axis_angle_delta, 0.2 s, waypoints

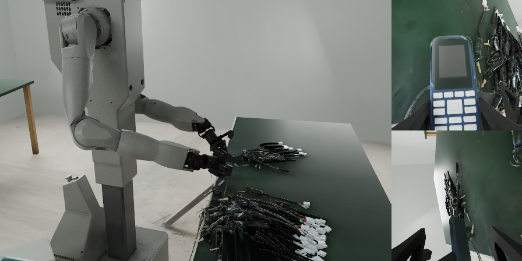R 600 -46 120, 59 74 -32, -20 -25 -95, 67. L 542 97 89, 70 -47 -53, 15 -63 76, 49. Camera 958 -1663 881, -29 89 -34, 95 31 0

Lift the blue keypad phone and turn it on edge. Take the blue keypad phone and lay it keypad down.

right position: 0.6 1.7 0.4; rotation: 0.76 -0.63 0.15 7.4; gripper: 7.2
left position: 0.8 -0.1 1.1; rotation: -0.98 -0.14 -0.16 9.3; gripper: 0.8
